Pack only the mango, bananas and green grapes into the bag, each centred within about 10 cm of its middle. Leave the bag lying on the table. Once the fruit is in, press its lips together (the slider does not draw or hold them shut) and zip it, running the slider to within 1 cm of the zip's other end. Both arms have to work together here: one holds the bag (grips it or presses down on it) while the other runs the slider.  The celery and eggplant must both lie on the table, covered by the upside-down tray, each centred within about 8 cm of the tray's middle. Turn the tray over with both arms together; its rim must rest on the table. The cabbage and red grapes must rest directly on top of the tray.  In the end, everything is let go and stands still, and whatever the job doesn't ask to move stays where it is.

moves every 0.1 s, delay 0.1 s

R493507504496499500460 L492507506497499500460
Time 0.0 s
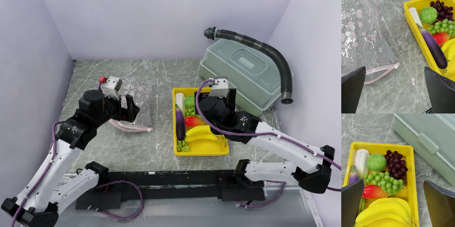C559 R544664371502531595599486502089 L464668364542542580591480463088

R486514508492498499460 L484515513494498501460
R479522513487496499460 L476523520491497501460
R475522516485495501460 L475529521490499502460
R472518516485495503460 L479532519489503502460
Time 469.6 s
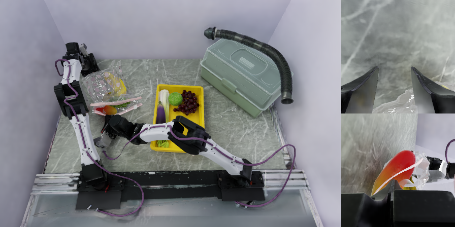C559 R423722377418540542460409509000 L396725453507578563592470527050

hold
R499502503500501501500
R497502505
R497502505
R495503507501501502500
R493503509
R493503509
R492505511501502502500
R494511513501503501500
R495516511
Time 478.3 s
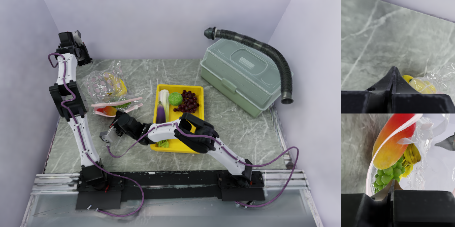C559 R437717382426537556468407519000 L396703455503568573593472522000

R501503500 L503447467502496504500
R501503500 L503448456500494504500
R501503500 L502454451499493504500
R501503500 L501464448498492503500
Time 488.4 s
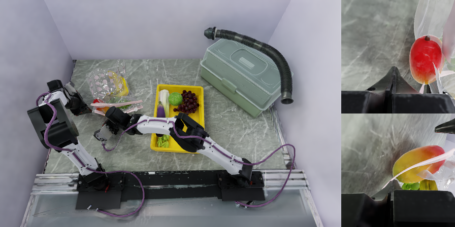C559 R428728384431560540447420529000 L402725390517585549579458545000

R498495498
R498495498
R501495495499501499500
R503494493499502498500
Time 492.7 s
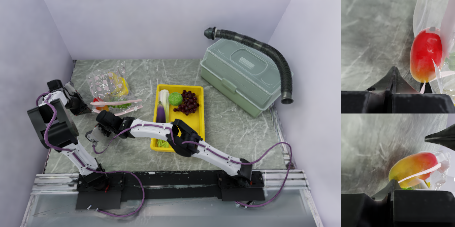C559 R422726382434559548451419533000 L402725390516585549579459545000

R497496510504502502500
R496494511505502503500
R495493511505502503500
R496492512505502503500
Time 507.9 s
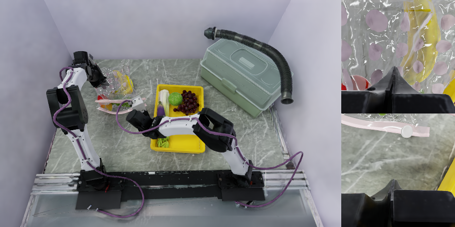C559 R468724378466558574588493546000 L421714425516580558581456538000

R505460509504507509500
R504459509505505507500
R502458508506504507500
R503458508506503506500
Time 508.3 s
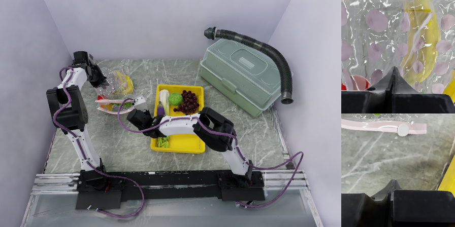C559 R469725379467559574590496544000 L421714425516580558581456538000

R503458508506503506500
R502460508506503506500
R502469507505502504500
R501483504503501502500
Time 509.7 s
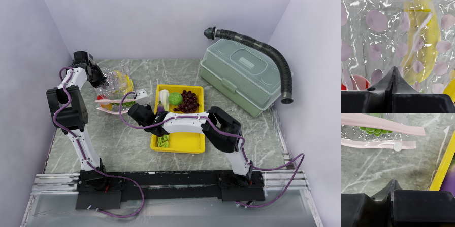C559 R469714381466552578591499541000 L421714425516580558581456538000

R499503499
R499503499
R499503499
R499503499
R499503499
R499503499
R496504508501501500500
R494506516502502500500
R494505516
R492499519503502502500
R491492519504502504500
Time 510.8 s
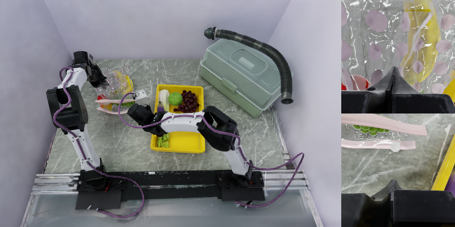C559 R470719384469554578592496539000 L421714425516580558581456538000

R488488520504502505500
R490490517504502505500
R492492515503502503500
R493494513503502503500
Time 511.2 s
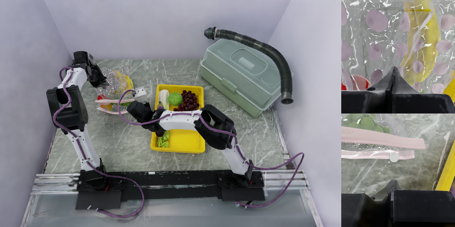C559 R468718388469552579592497538000 L421714425516580558581456538000

R492493513503502503500
R493493513504502503500
R494493514504502503500
R494491512504502503500
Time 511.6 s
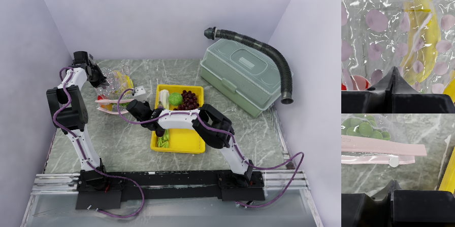C559 R467719390469551580593497537000 L421714425516580558581456538000

R495490510503502503500
R495489508503501503500
R496489506503501503500
R496490506503501502500
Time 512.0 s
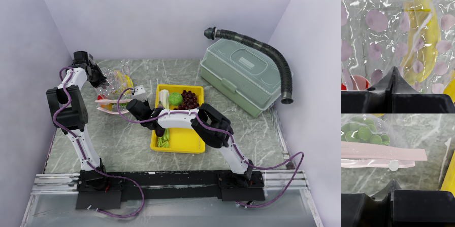C559 R466719391469551581593497537000 L421714425516580558581456538000

R496490505502501502500
R497491505502501502500
R498494504
R501498502
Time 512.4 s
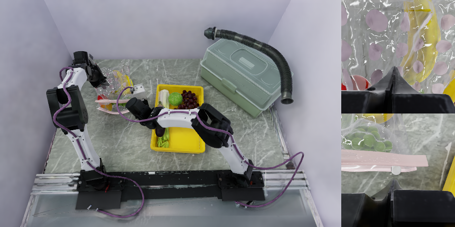C559 R465717392468549581593499537000 L421714425516580558581456538000

hold
hold
hold
hold
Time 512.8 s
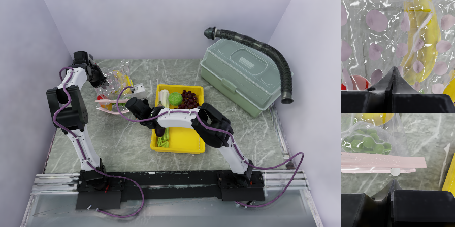C559 R465717393469548582593499536000 L421714425516580558581456538000

hold
R498499496502497497500
R496497491503493493500
R493495485505488488500
R491494480506485484500
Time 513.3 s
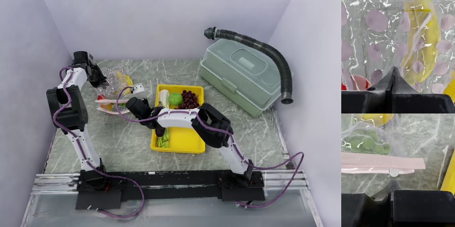C559 R466716393469548582592493539000 L421714425516580558581456538000

R486492474507481482500
R483490471508479481500
R483490473509478480527
R483489477509478480527
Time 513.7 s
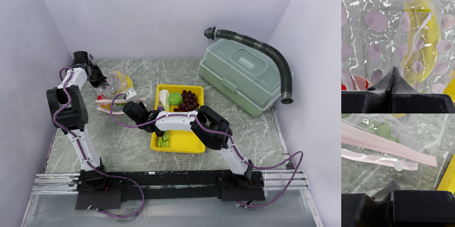C559 R463716388465548580583477550002 L421714425516580558581456538000

R483489480510478480523
R481490482510478481500
R481494483510477481500
R480498483510477481500
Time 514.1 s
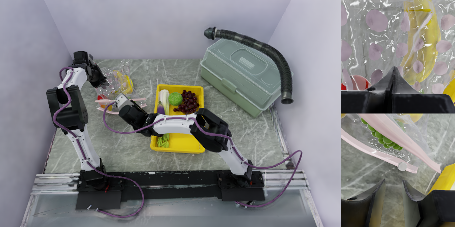C559 R460714384460547579567457560026 L421714425516580558581456538000

R478500484510477480500
R476502484510476480500
R475502484509476480500
R476502483509476480500
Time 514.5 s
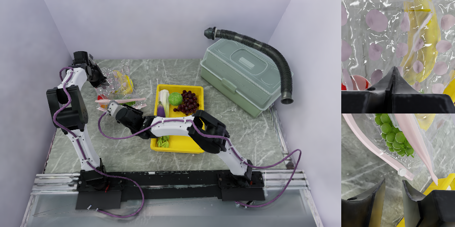C559 R456713382455547576546439564026 L421714425516580558581456538000

R476501483509476481500
R477502482509476480500
R477504482509476480500 L498488503
R477505483509476479500 L495477505
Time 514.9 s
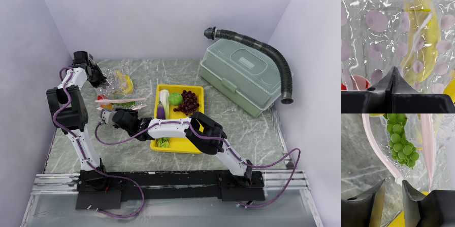C559 R451712381449547572519425563026 L421714425516580558581456538000

R479507484509476479500 L490469513503501502500
R480508484509476478500 L486463525507503504500
R478510486508476479500 L479463542516505509500
R475511487508476480500 L473465552521506512500
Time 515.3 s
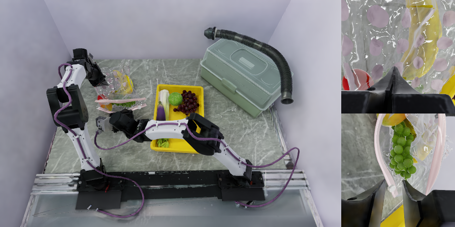C559 R446712380446549568494417555026 L419711426516583554582459539000

R477511488506480484500 L475471547521505511500
R475515491505480485500 L473471553523506513500
R472517495505480485500 L472468560527507514500
R474515495503482487500 L473464559527506514500
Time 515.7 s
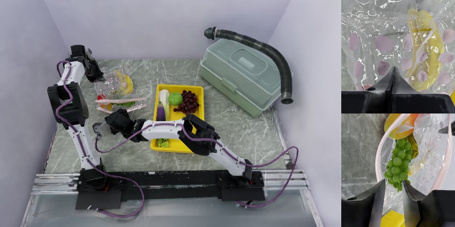C559 R440714380442551564475414545026 L414713433513581558588463531000

R476517498503483487500 L471462562529507515500
R480518500503483487500 L470460563530507515500
R484514498502486491500 L474459556527506513500
R489513498500489492500 L478459549525504511500
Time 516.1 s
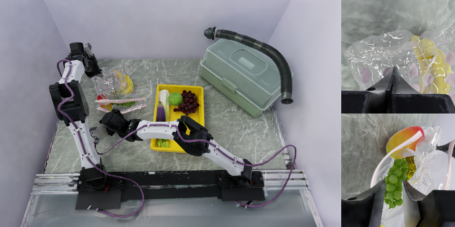C559 R433717381439552560463415537026 L409713443510575565592468523000

R492513500498492494500 L478463549525505512500
R488512502498493496500 L475465557529507514500
R487514504497494497500 L472476562526506512500
R489518504496495496500 L472486559522504509500
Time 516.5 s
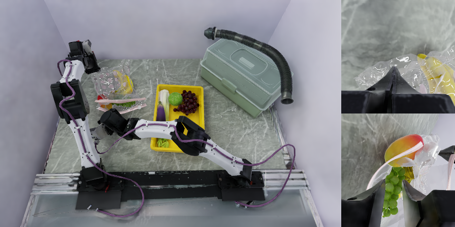C559 R430718383438553558458415533026 L404715451508569572595474515000

R493518502496496496500 L476485551518502506500
R493517502495496496500 L481486544517502504500
R493515501495496497500 L485484539516502503500
R492513501495496498500 L487480537516502503500
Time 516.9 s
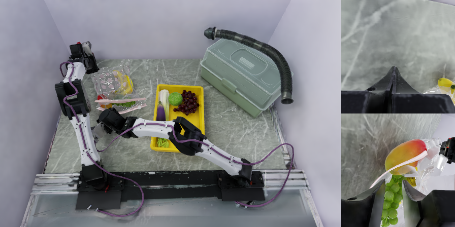C559 R427721386439554558456416532026 L399725459506568573596477514000

R496512499496497498500 L490480531515502502500
R498512496496497497500 L492478526513502501500
R499510494496497497500 L494477522512502501500
R498508494496497498500 L495477521511502500500
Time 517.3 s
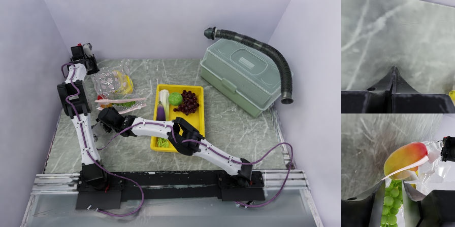C559 R426723387439555557456417533026 L397729462505567574596477514000

R498507493496497499500 L496478518510502500500
R498507493496497499500 L497480516509502500500
R498507494497497499500 L497482514509502500500
R499506495497498499500 L498484513508503499500
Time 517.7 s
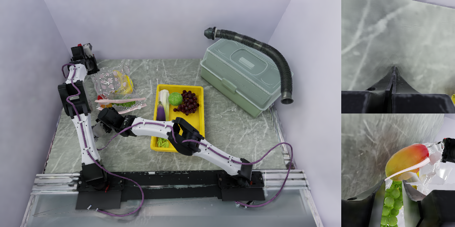C559 R426723386439557555454418533026 L397730463505567574596477514000

R499504497 L498487512507502499500
R500503498 L498488512507502499500
L498488512507502499500
L498488512507502499500
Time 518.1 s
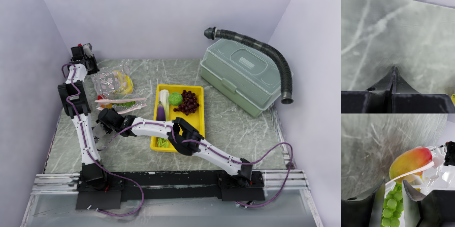C559 R426724386439558554453419534026 L397730463506567574596477514000

L498488512507502499500
L498488512507502499500
L498488512507502499500
L498488511507502499500
L499487510506501500500
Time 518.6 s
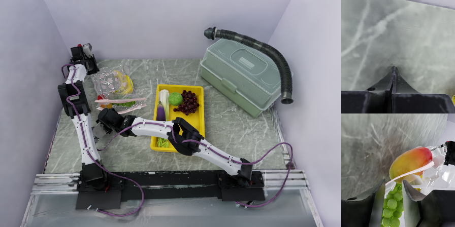C559 R426724386439558554453419534026 L397731463507566575596476512000

L499486508505501501500
L499486508505500501500
L499486507504500501500
L499488506504500501500
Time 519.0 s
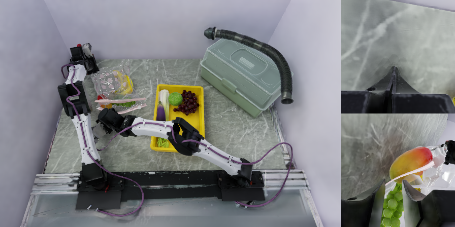C559 R426724386439558554453419535026 L396730464508565576596475511000

L499490505503500501500
L500493503
L500495501
L500496501
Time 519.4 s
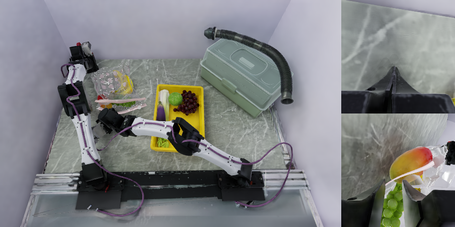C559 R426724386439558554454419535026 L396729466508563577596476511000

L501497500
L500497500
L500497500
L501497500
L500497500
L500498500
L500498500
L501497500
L500498500
L500498500
R500499500501500500473 L501498497
R500500500501500500473 L502498494
R500500500501500500483 L503498491
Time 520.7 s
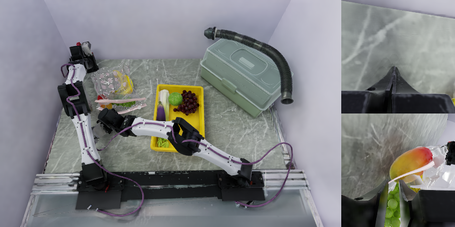C559 R426724386439558554453419535000 L396729466507563577596476511000

L503496490499500500500
L503489492
L503490491500500500500
L503493488
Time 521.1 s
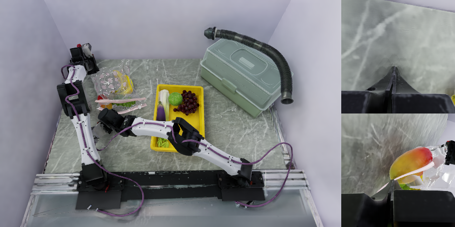C559 R426724386439558554454419535000 L397730463508564576596475511000

L503493491
L503494490499500499500
L504496490498500499500
L504497489
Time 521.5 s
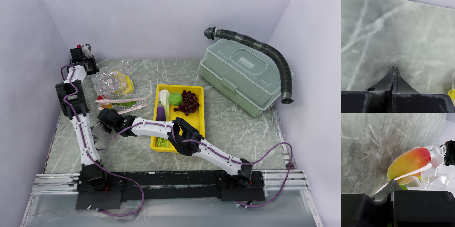C559 R426724386438557554454418534000 L397729461508564577596475511000

R501501500 L505497487497500499500
R501501500501501500500 L505498486496500499500
R500500500 L505499487496499498500
R499500500502502501500 L505500485496499498500
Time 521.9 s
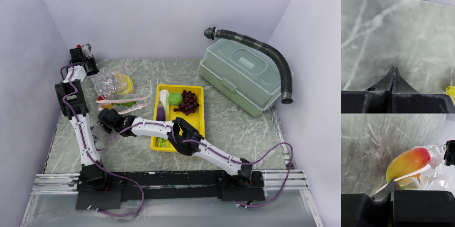C559 R426724386439557555455418534000 L398728460508564576596475511000

R498499500502502502500 L506501484495499498500
R497498500502502503500 L506501484495500498500
R496500498502502503500 L507503484495500498500
R496501497502502502500 L508504482494500498500
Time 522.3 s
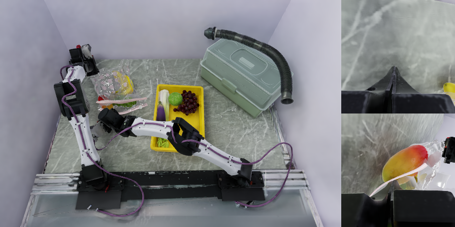C559 R426723387439554557457416533000 L398727458508564576596475511000

R496502496 L508504482494499498500
R495503495501501502500 L508505482494499497500
R494502494501501503500 L509505481493499497500
R494500495501501503500 L509506482493500497500
